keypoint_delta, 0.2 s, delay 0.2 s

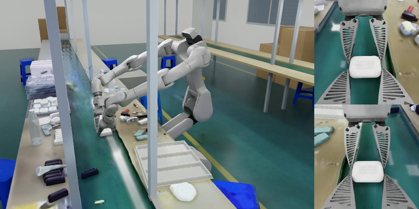R -358 807 1704, 22 81 -55, -92 0 -38, 87. L -340 806 1661, -24 81 54, 92 0 39, 87. Base. Camera 812, 0 34 94, 100 0 0

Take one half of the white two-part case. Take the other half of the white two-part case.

R500500500487500495513500505 L500500500488500495512500505 B500500500
